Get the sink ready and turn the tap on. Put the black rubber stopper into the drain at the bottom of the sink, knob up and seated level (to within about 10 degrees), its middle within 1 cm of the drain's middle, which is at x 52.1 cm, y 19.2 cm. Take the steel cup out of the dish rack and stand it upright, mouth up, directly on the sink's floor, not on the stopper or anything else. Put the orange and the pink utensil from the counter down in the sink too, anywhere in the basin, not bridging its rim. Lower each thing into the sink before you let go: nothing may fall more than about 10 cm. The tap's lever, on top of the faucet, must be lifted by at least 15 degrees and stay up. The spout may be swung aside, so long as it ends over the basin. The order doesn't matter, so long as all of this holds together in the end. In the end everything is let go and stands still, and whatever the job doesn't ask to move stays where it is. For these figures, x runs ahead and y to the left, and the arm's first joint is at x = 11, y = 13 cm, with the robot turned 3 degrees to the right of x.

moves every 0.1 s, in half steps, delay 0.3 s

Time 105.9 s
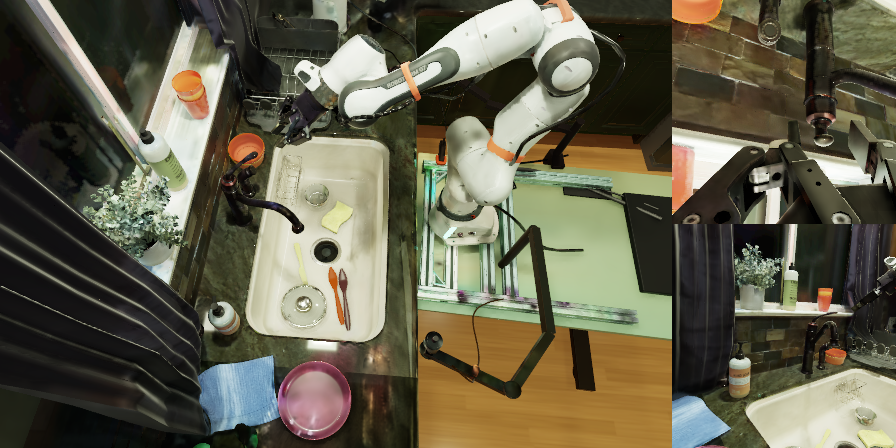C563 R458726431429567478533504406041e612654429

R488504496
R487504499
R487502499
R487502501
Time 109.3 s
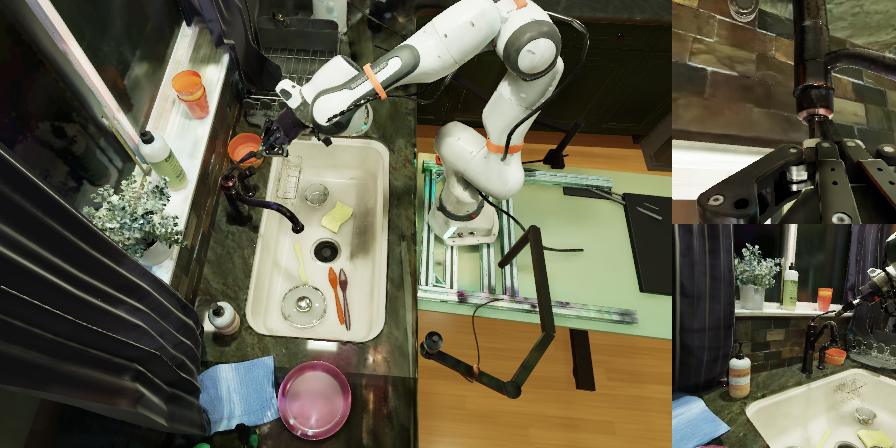C563 R442735423427564474534501406000e591652437

R476484492
R486492497
R491494501
R494494502
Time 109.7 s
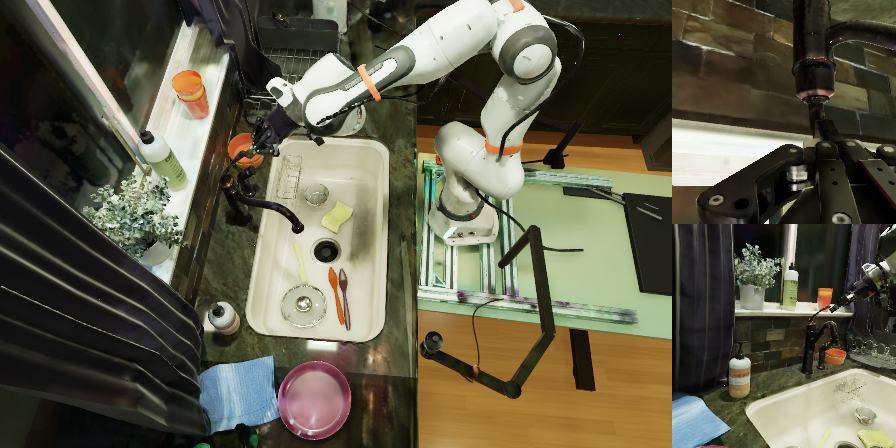C563 R437731420427563475534501406000e588652434

R496494500
R496496500
R497496502
R497496502
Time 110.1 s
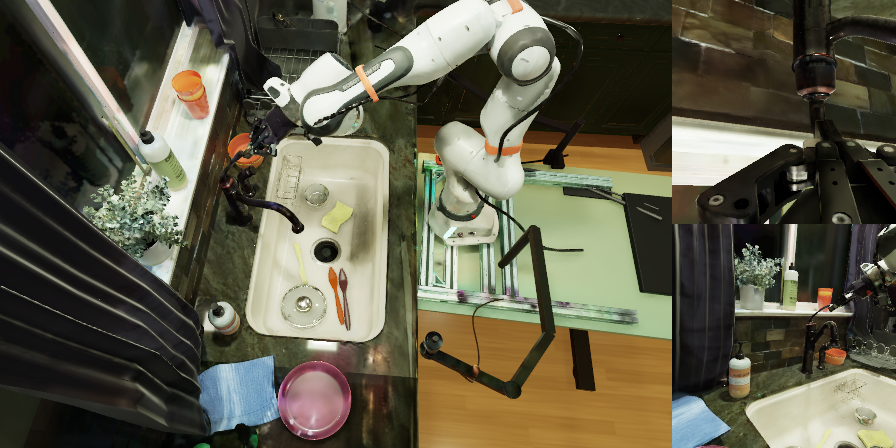C563 R436731420428564474534500406000e587651433

R499498503
hold
hold
R526488512500500500514
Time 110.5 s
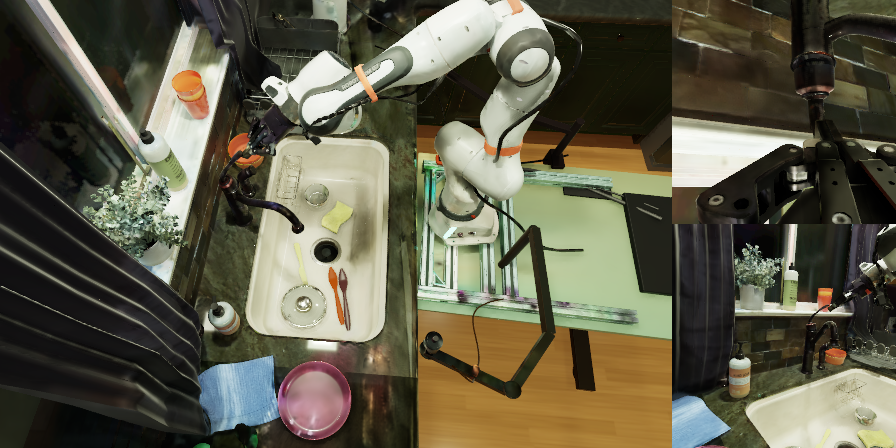C563 R436731420428565474534500406000e587651432

R552474522500500500509
R555476519498498501507
R583460518497496502537
R604448519496496500537
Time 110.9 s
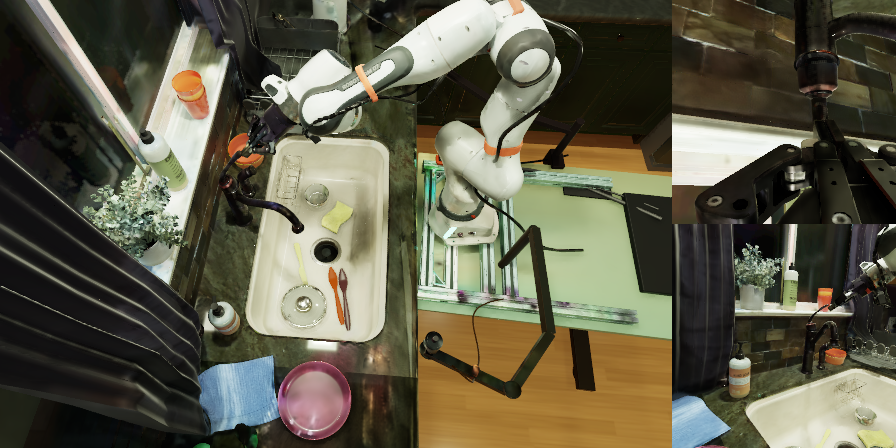C563 R436729422428565476533501406011e590651432

R624436523496496500540
R635428525497496502540
R607450512497496502540
R576476497497496502540
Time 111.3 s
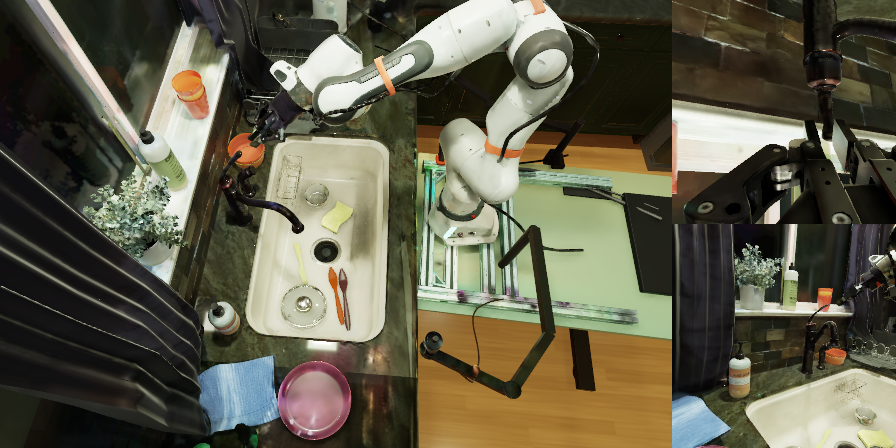C563 R445721428429566476533501406026e601653431

R545500485497496502540
R526516481497498499536
R518520484499498498527
R511514488500498500518
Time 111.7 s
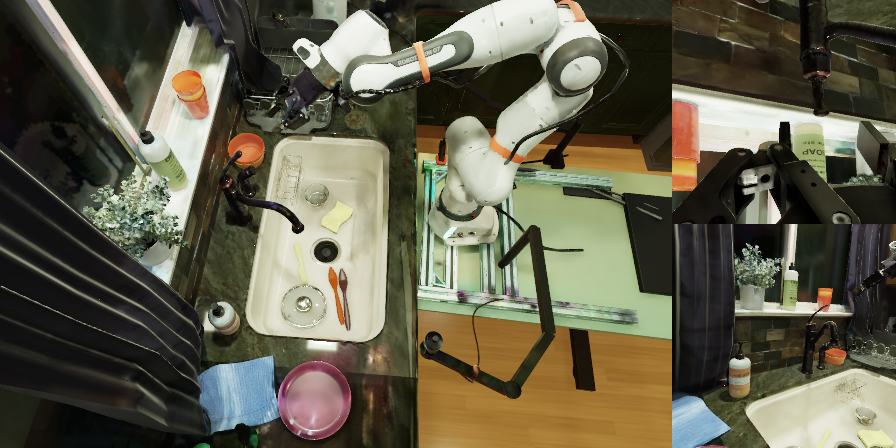C563 R456713431428564475533501406061e616656430

R508502495498500501509
R504496500
R501494502
R499496503
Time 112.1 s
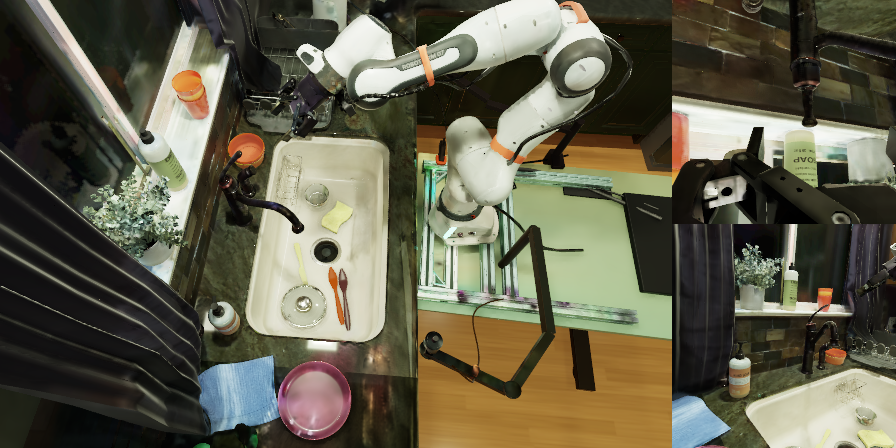C563 R458716429429565474535500406088e618657431

R497498502
R497500502
R497500502
R497502502
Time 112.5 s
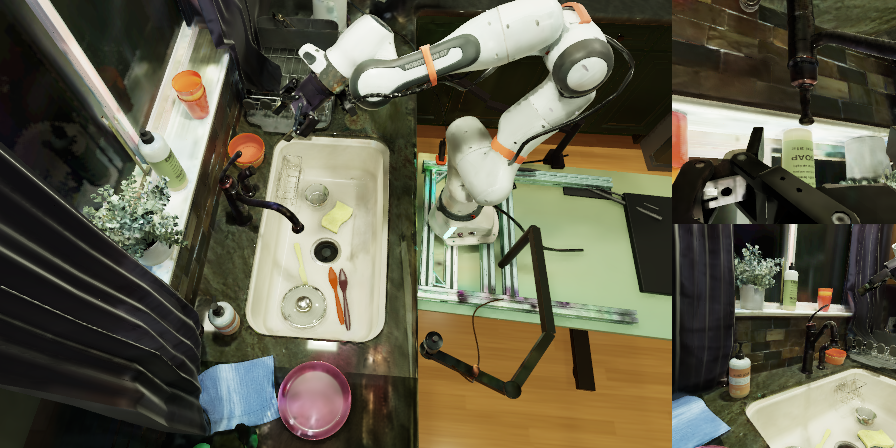C563 R459715429428565473535499406088e619657431

hold
hold
hold
hold
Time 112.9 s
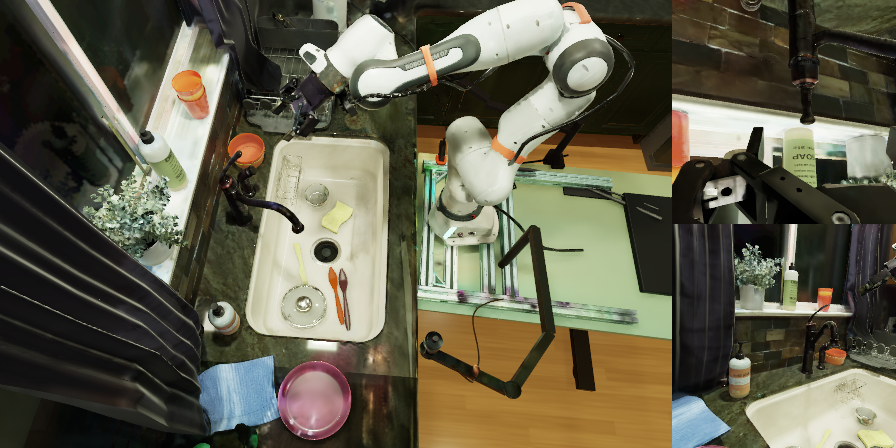C563 R459715429428564474534500406088e619657431

hold
hold
hold
hold
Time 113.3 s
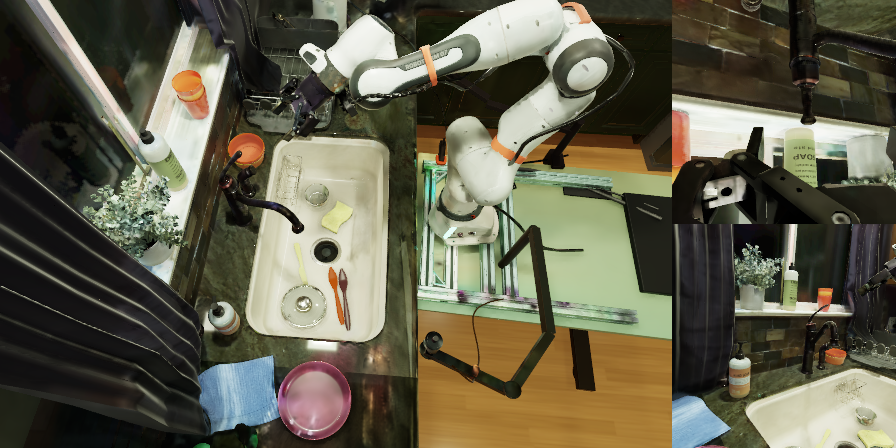C563 R459715429428564474534500406088e619657431

hold
hold
hold
hold
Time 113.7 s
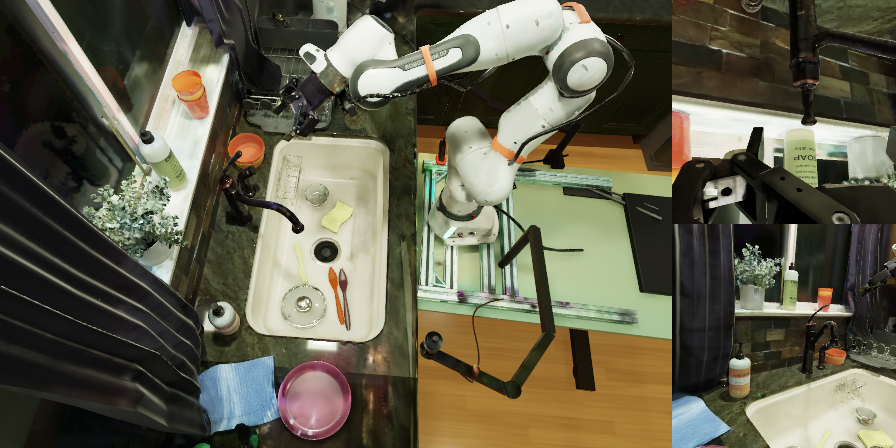C563 R459715429428565474534499406088e619657431

hold
hold
hold
hold
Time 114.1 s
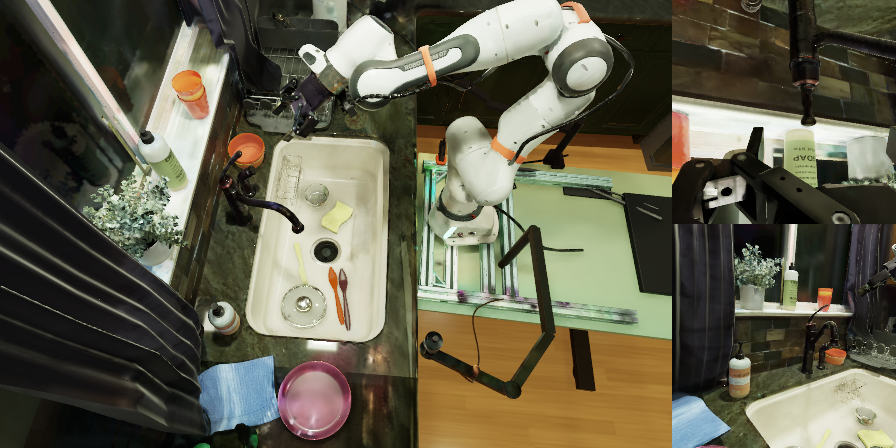C563 R459715429428565474534499406088e618657431

done
